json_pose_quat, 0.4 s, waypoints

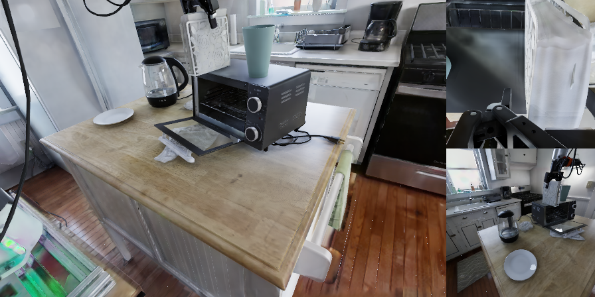R 665 -122 338, 24 -8 -97, 27 96 -1, 81. Camera 30 -583 391, 69 47 -55, 52 -85 -8
{"arm": {"position": [0.665, -0.122, 0.338], "rotation": [0.124, 0.135, 0.983, -0.023], "gripper": 0.081}}

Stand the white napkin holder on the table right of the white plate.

{"arm": {"position": [0.662, -0.121, 0.337], "rotation": [0.127, 0.129, 0.983, -0.019]}}
